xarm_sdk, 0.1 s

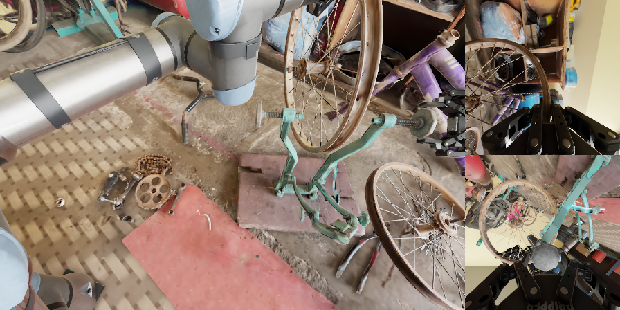R 591 -275 405, -26 97 0, -80 -21 -56, 76. L 686 -33 634, 85 -52 -2, 0 -5 100, 17. Camera 152 4 751, 54 19 -82, 33 -94 -1
right.set_servo_cartesian([590.8, -274.7, 405.4, -89.8, 55.9, 15.3])
right.set_gripper_position(737)
left.set_servo_cartesian([685.6, -32.8, 633.8, 91.3, -2.4, 58.4])
left.set_gripper_position(169)

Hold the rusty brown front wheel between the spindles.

right.set_servo_cartesian([590.8, -274.8, 405.5, -89.8, 56.0, 15.3])
left.set_servo_cartesian([665.7, -48.9, 633.8, 91.3, -2.4, 55.9])
left.set_gripper_position(2)
